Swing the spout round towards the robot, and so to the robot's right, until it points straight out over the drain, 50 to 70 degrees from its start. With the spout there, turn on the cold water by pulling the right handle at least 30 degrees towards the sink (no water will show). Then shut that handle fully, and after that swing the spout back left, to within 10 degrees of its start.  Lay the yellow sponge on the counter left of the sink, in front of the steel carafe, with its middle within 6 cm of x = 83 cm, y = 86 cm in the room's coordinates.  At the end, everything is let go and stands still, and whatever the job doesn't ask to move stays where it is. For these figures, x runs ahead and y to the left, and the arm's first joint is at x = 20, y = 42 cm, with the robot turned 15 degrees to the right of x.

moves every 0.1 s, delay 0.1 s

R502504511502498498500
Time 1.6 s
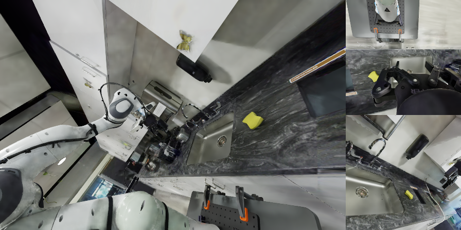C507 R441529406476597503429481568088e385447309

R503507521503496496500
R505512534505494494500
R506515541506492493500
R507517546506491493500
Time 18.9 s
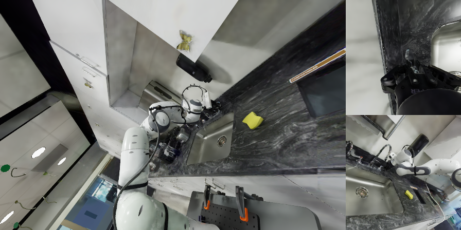C507 R525607498543587523434548443024e449503389

R500500499501501500481
R500501498500501501486
R500501498500501501486
R500501498500501501486
R500501498
R500501498
R500501498
R500501498
R500501498
R500501498
R500501498
R500501498
R500501498
R500501498
R500501498
R500501498
R497501496504506503490
R494501494508511505490
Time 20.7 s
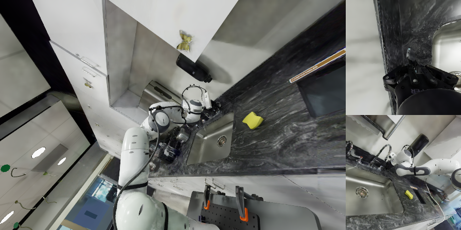C507 R525607499544587524434549443014e449503390

R492501493511516507490
R489501491513518509490
R486501490514519510490
R485501490514520511490
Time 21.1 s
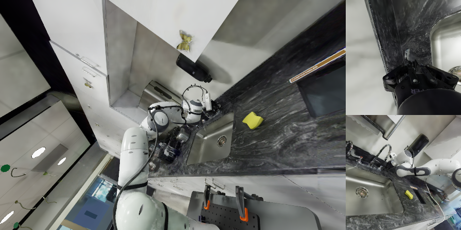C507 R524606498544586526427551455015e449502389

R483502490514521512490
R482502490514522514490
R481502490514523515490
R481502490515523515490
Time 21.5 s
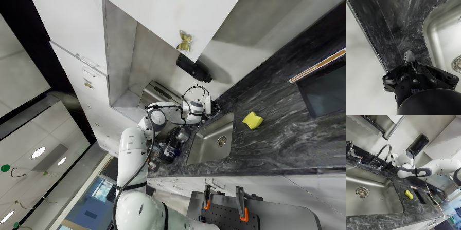C507 R522606498542586530417550474016e448499389

R480503491514524515490
R481503491514524515490
R483504491511519513490
R484504492511519513490
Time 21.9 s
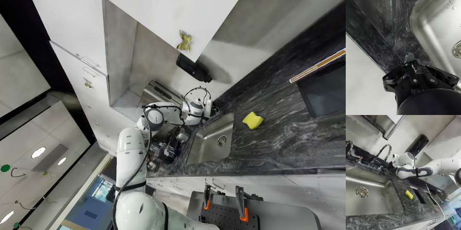C507 R519606498539586533410543497016e447497388

R484504493511520514490
R487504492509517512486
R491504492506512509487
R494504491503508506488
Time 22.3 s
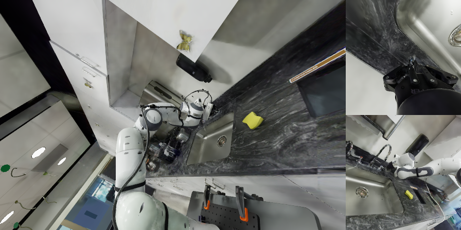C507 R516606498537586536407534513013e446495388

R494504491503507505487
R494504491502506505490
R494504491502506505490
R494504491502505505490
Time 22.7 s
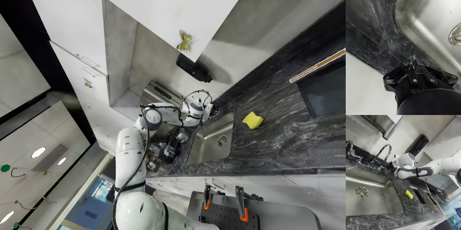C507 R516606498537586536407534515013e446495389

R494504491502505505490
R494504491502505505490
R498504490498499501490
R501504490495492497490
R505504490491486494490
R508504490487481491490
R512504490485479490490
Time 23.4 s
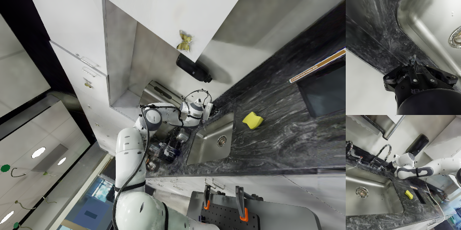C507 R516606498537586536407537508012e446495389

R514504490483478489490
R516504491482478488490
R516504492482478489490
R517504494482478489490
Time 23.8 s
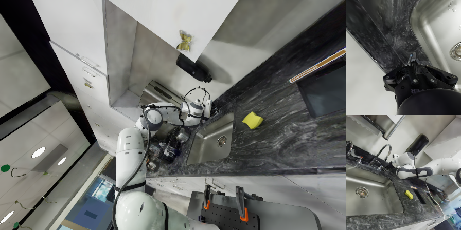C507 R518606498540586533412546486013e446496389

R517504495482479490490
R518504496482479490490
R518505498482480491490
R515505497486485493490
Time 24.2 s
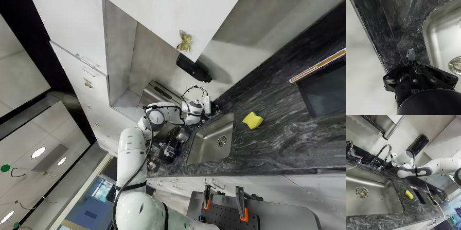C507 R521606498542586529422551464013e447498389

R514505498487486494490
R514505498487486494490
R514505499487486495490
R513505499488487495490
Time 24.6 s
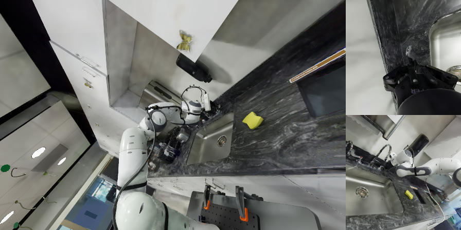C507 R523606499544586526430551449013e447500390

R513505499489488496490
R512505499490489496490
R512505499491490497490
R512505500491489497490
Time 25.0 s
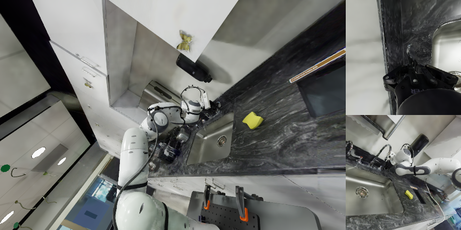C507 R524606500545586523437549440013e447502391

R512505500493491497490
R512505500495492497490
R512505500496493498490
R512505500496493498490
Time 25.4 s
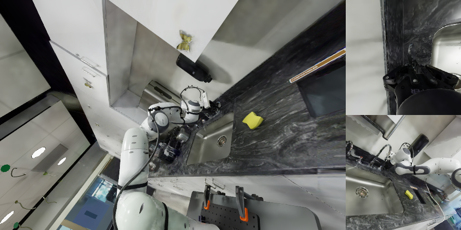C507 R524606499545587521439547437014e447503391

R512505500496493498490
R512505500496493498490
R512505500496493498490
R512505500496493498490
R506502500498497499538
R500499500500500500538
R497488499500500500538
R493476498500500500529
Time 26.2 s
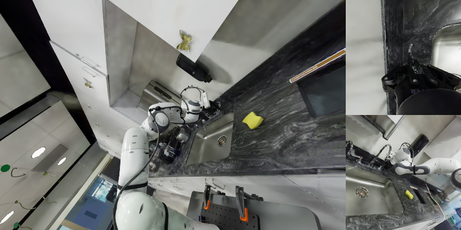C507 R524606500545587521439547436027e447503391

R489462496501501501520
R484452493501501502511
R472453487504505506508
R463457482506508510506
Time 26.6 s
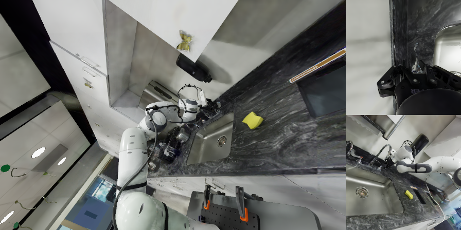C507 R523597502546586524439550438053e446499390

R455467477510511515500
R451474475513513518500
R450480473514514519500
R450482472515514519500
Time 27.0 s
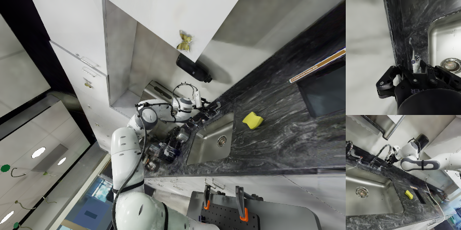C507 R515588501540587529429550451058e444488385

R449482473515515519500
R449481473515515519500
R449480474515515519500
R449479474515515518500
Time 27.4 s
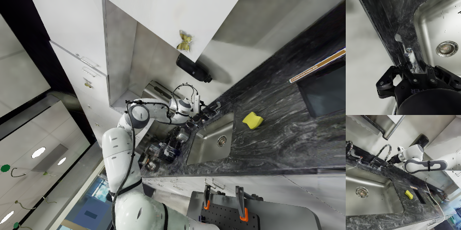C507 R504584498531586540415544470058e443479379

R450479473514515518500
R451479473514515518500
R451479473514514518500
R453479473514515517500
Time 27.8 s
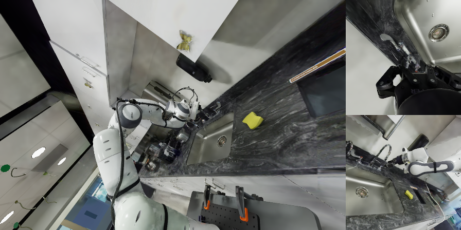C507 R492580496523583551406532490058e441472374

R453480472514515517500
R454480473514515516500
R455480477514515516500
R457480481514515516500
